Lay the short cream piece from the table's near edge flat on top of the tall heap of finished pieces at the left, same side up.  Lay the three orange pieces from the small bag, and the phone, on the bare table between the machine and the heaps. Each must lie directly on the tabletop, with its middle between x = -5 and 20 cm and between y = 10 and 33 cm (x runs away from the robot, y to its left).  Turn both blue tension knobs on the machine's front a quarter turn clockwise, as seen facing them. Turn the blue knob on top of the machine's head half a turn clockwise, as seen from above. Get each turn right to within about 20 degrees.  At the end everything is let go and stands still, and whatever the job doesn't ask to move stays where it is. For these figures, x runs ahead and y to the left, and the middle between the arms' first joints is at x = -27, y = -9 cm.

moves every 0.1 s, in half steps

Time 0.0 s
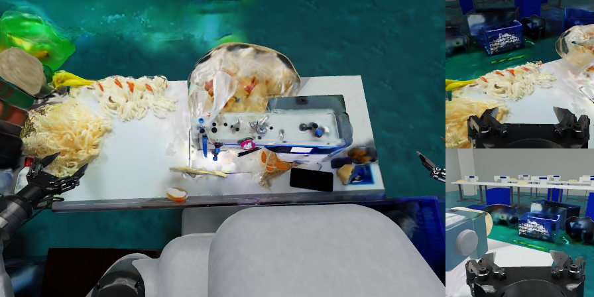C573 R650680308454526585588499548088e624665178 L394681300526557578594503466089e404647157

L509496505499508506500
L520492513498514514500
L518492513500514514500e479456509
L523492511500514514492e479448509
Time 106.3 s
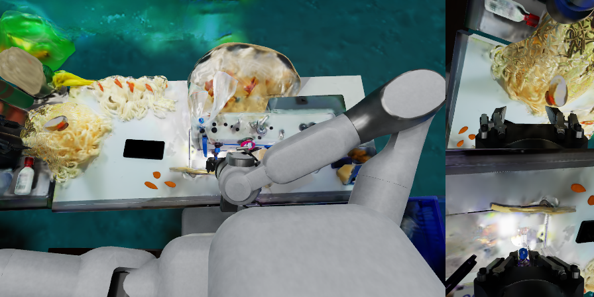C573 R494708305479589541403478497016e589611307 L354687315532594513463500593064e384588239

R498498500500500502494
R498498500500500502495
R498498500502500500495
R498498500499500504507
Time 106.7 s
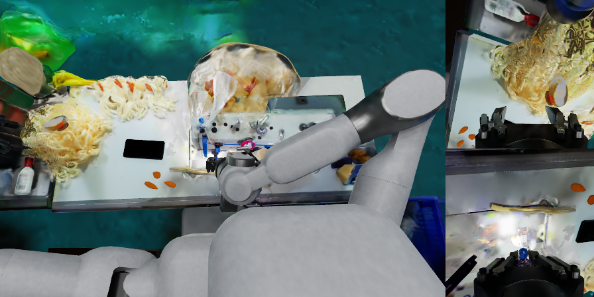C573 R494708305478588541403477497016e590612307 L354687315532594513463500593064e384588239

R498498500499498510500
R496498499498498516500
R496500499498500518500
R496500499495500524500
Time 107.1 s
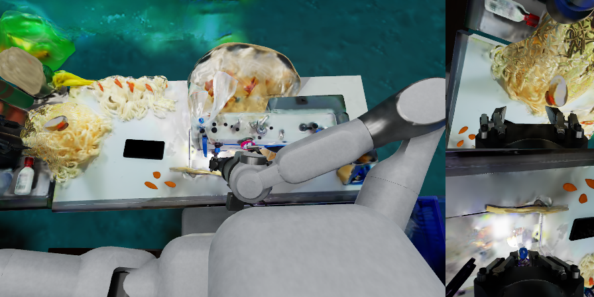C573 R494708305471587540405469498016e597614305 L354687315532594513463500593064e384588239

R496500499494498527500e591556458
R496500499496498532500e598564445
R494500499495498536500
R494500499495498538500
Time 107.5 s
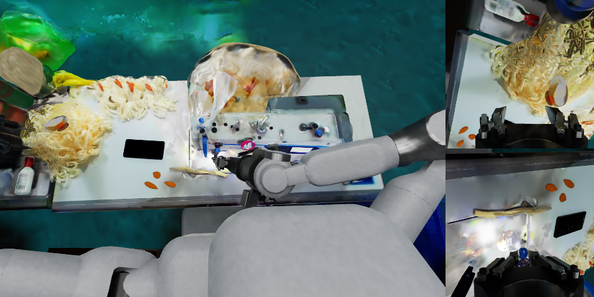C573 R493708305449578536416446498016e618626292 L354687315532594513463500593064e384588239

R496498499495498536500
R496498497497498536500
R496498499497500536500
R496498499497500534500
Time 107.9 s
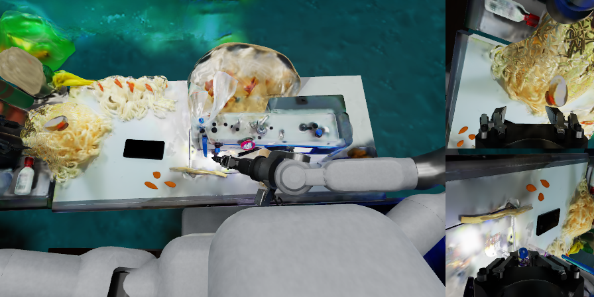C573 R493707305430563533432426499016e632633277 L354687315532594513463500593064e384588239

R496498499499500534500e531506454
R496498499499500536500e521500467
R496498497499500536500
R498496500501502536500
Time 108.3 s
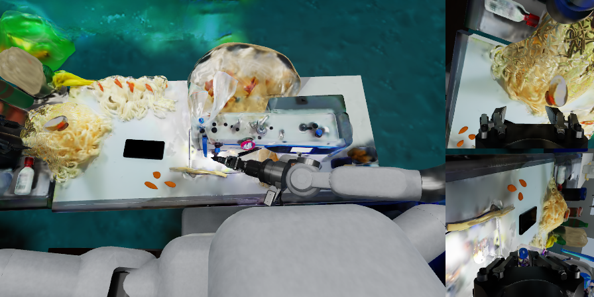C573 R492707305416544533453411499016e636635270 L354687315532594513463500593064e384588239

R498496500501502535500
R498498498499502534500e492508515
R498498498499504536500e481506532
R498498498501504535500
